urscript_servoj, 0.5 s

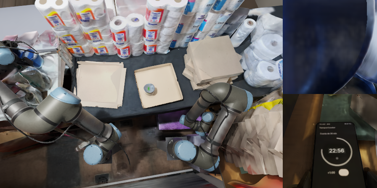R joints -116 -154 -141 50 60 47, 248 -699 8, 11 -63 -77, -99 -17 0, 87. L joints -42 -120 -58 -95 94 38, 545 714 453, -6 -1 -100, 17 -99 -1, 88. Camera 78 3 1381, 28 -3 -96, -5 -100 2
servoj([-2.0224, -2.6817, -2.4619, 0.8715, 1.0508, 0.8214]) # right
rq_move(1) # right
servoj([-0.7266, -2.0895, -1.0169, -1.6645, 1.6391, 0.6673]) # left
rq_move(0) # left

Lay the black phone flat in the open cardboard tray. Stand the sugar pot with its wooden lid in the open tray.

servoj([-2.0235, -2.6817, -2.4605, 0.8729, 1.0515, 0.8205]) # right
rq_move(118) # right
servoj([-0.7266, -2.0881, -1.0191, -1.6632, 1.6393, 0.6673]) # left
rq_move(116) # left
